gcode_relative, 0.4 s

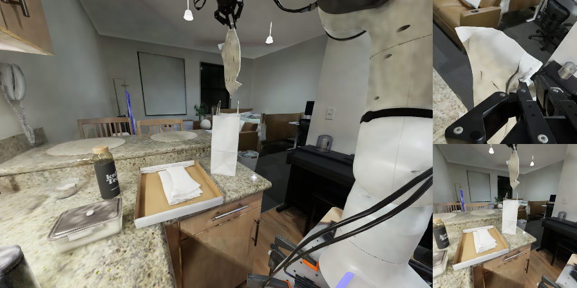R 633 -117 765, 43 -77 -47, -76 -59 26, 17. Camera 11 433 418, 77 -57 -29, -59 -80 2

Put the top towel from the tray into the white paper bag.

G91 G1 X15.2 Y8.7 Z-43.7 A-0.2 B-0.1 C-5.2 S0.0
